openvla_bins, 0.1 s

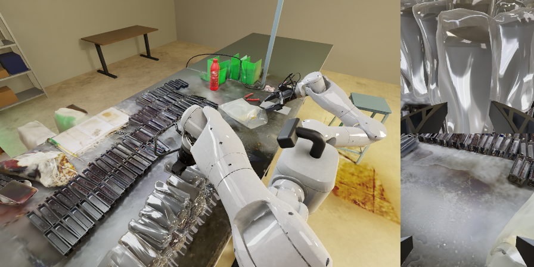R 379 -160 1093, -78 32 53, 24 -63 73, 89. L -69 131 707, -29 59 75, -55 54 -63, 48. Camera 819, 0 -76 -65

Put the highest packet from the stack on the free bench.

128 128 128 128 128 128 254 127 126 129 128 128 128 7
